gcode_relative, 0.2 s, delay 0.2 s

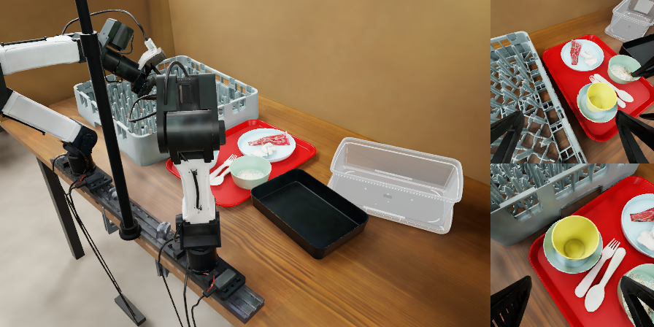R 232 9 135, 44 50 -75, 75 -67 -1, 95. L 260 177 226, 67 -46 -59, -56 -83 1, 95. Camera -364 -705 711, 60 55 -58, 67 -74 0

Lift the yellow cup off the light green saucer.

T1 G91 G1 X-0.5 Y-0.9 Z-0.9 A-0.3 B0.2 C0.0 S94.8
